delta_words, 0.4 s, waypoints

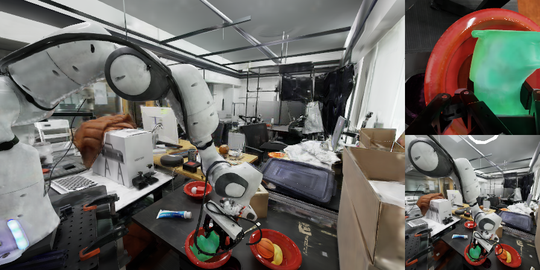R 32 530 513, -44 90 -6, -70 -30 65, 54. Camera 574, 0 20 98, 100 0 0

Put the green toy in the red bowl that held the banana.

R up 6 away 6 tipaway 1 cw 1 tipleft 1 open 17
